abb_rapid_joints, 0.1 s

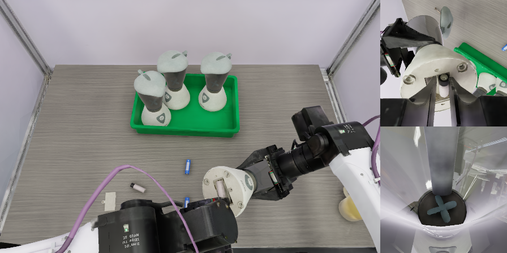R joints 10 80 76 -83 -45 74, 196 -125 249, -8 71 -70, -89 -36 -26, 61. L joints -79 87 98 -63 -8 97, 130 -61 298, 25 -56 -79, -3 81 -59, 14. Camera -3 7 850, 50 -1 -86, -1 -100 1
T_ROB_R: MoveAbsJ [10.0,79.8,76.4,-82.7,-44.8,73.7], vmax, fine, tool0;
T_ROB_R: g_MoveTo 60.7;
T_ROB_L: MoveAbsJ [-79.1,87.2,97.8,-63.3,-8.4,97.3], vmax, fine, tool0;
T_ROB_L: g_MoveTo 13.6;

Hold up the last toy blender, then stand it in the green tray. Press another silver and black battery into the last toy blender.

T_ROB_R: MoveAbsJ [10.1,79.9,76.6,-83.8,-44.2,72.7], vmax, fine, tool0;
T_ROB_R: g_MoveTo 20.2;
T_ROB_L: MoveAbsJ [-79.0,88.1,95.8,-59.3,-16.3,94.9], vmax, fine, tool0;
T_ROB_L: g_MoveTo 0.0;
